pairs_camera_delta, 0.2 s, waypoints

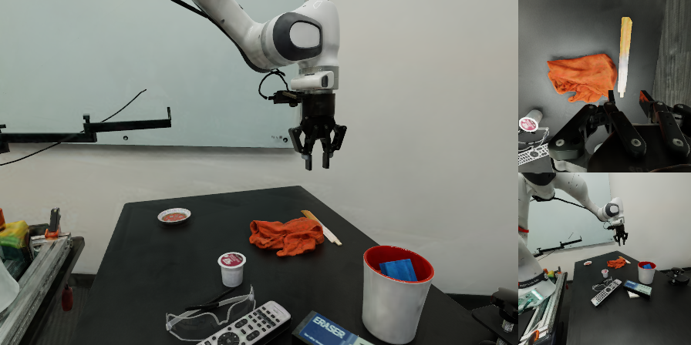R 139 -19 683, 3 97 23, 97 -9 25, 41. Camera 346, 0 -96 -28

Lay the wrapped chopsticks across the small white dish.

position x=+0 y=-14 z=+72 rotation rx=-4.4 ry=+0.0 rz=-0.3 grip=+1
